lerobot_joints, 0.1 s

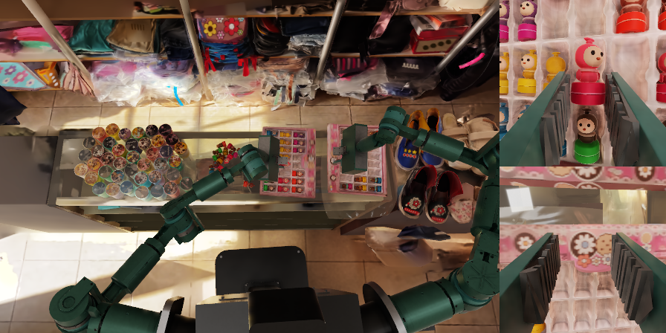R joints -19 43 11 -92 75 72 -23, 463 -290 101, 15 20 -97, 98 -13 13, 34. L joints 25 109 -36 -40 -45 69 37, 468 -87 52, 14 -43 -89, -97 12 -21, 23. Camera 78 45 1272, 30 -1 -95, -6 -100 -1
{"right_j1.pos": -19.4, "right_j2.pos": 43.3, "right_j3.pos": 10.8, "right_j4.pos": -91.9, "right_j5.pos": 75.5, "right_j6.pos": 71.6, "right_j7.pos": -23.2, "right_grip.pos": 42, "left_j1.pos": 24.9, "left_j2.pos": 109.2, "left_j3.pos": -36.2, "left_j4.pos": -39.9, "left_j5.pos": -45.2, "left_j6.pos": 69.1, "left_j7.pos": 36.6, "left_grip.pos": 28}

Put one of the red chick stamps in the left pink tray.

{"right_j1.pos": -19.4, "right_j2.pos": 43.3, "right_j3.pos": 10.8, "right_j4.pos": -91.9, "right_j5.pos": 75.5, "right_j6.pos": 71.6, "right_j7.pos": -23.2, "right_grip.pos": 43, "left_j1.pos": 24.9, "left_j2.pos": 109.3, "left_j3.pos": -36.2, "left_j4.pos": -39.3, "left_j5.pos": -45.2, "left_j6.pos": 68.7, "left_j7.pos": 36.9, "left_grip.pos": 22}
